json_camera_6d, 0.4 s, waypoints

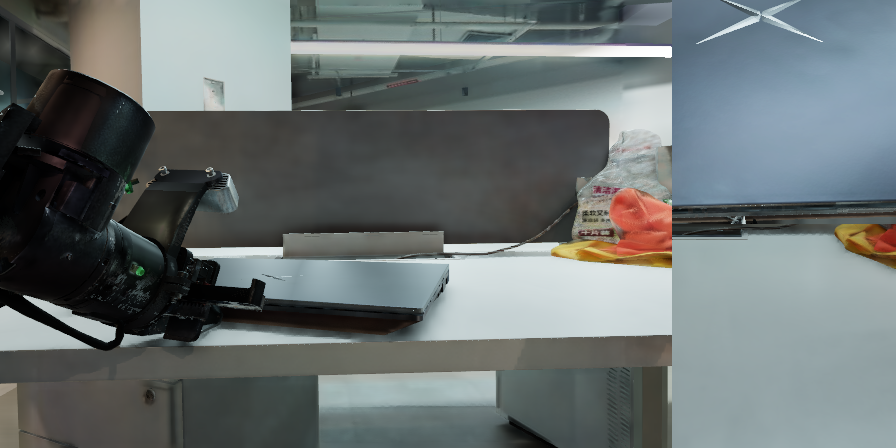R 300 -32 270, 6 18 98, 100 2 -6, 88. L -110 81 373, 29 42 86, 94 2 -33, 0. Camera 97, -1 -100 -2
{"right": {"position": [0.300, -0.032, 0.270], "rotation": [0.026, -0.983, 0.181, 0.998, 0.015, -0.060], "gripper": 0.088}, "left": {"position": [-0.110, 0.081, 0.373], "rotation": [0.157, -0.908, 0.388, 0.943, 0.021, -0.332], "gripper": 0.000}}

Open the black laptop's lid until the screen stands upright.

{"right": {"position": [0.300, -0.032, 0.270], "rotation": [0.026, -0.983, 0.181, 0.998, 0.015, -0.060], "gripper": 0.088}, "left": {"position": [-0.105, 0.014, 0.389], "rotation": [0.072, -0.977, 0.203, 0.947, 0.002, -0.322], "gripper": 0.000}}
